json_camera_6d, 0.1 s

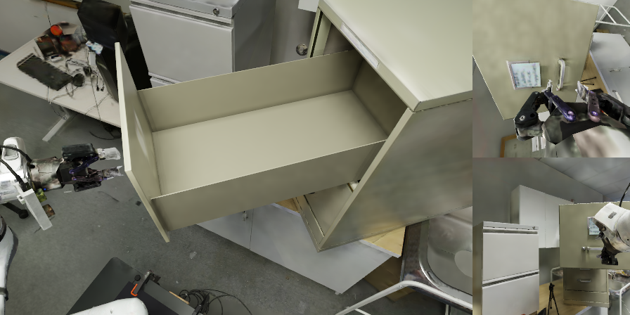R -278 13 690, 89 -18 42, -22 62 75, 61. Camera 1106, -1 -59 -81
{"arm": {"position": [-0.278, 0.013, 0.690], "rotation": [0.398, 0.759, -0.515, -0.222, 0.625, 0.749], "gripper": 0.061}}

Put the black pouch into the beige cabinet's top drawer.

{"arm": {"position": [-0.286, 0.008, 0.698], "rotation": [0.388, 0.762, -0.518, -0.241, 0.627, 0.741], "gripper": 0.061}}
